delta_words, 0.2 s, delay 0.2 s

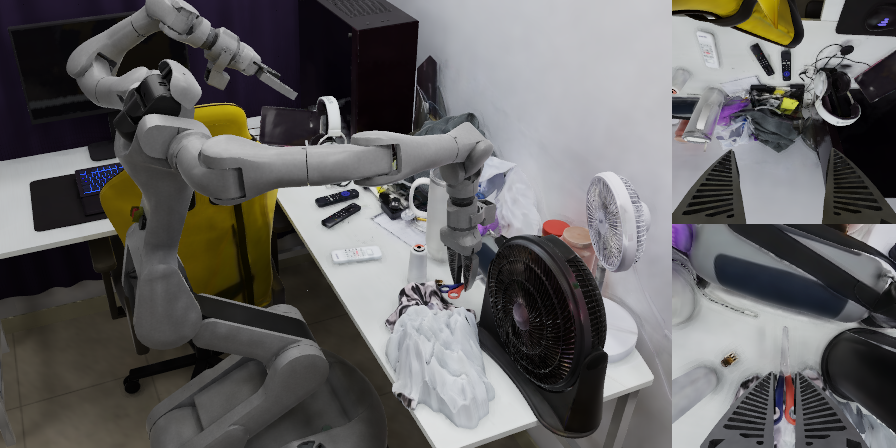R 313 1176 1462, 9 100 -2, 59 -7 -80, 26. L -138 833 1871, 71 63 31, -39 0 92, 118. Camera 1252, 0 56 83, 100 0 0

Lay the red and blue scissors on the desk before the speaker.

R right 7 down 5 away 13 tipnear 1 ccw 25 close 26 L close 1
